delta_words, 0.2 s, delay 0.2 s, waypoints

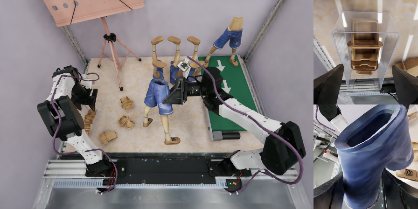R 12 559 347, -100 0 0, 0 72 70, 59. L -411 761 422, 1 100 6, 100 -1 -9, 75. Camera 860, -3 87 50, 100 4 0

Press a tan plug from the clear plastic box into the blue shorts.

R left 20 down 40 away 20 tipaway 29 ccw 1 tipleft 1 close 41 L up 4 away 2 tipaway 0 open 1
